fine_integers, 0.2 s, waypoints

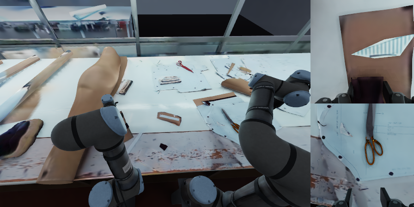R 372 -721 302, 0 0 -100, 21 -98 0, 45. L 530 291 24, 0 0 -100, 39 -92 0, 46. Camera -57 -1 961, 64 -4 -77, -6 -100 1
37207,-72093,30172,31231,3324,-59,4505,53018,29100,2381,30772,6162,49,4625

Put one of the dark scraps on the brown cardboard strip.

37213,-72100,30181,31231,3326,-69,4503,53228,29219,1966,30775,6175,78,3592
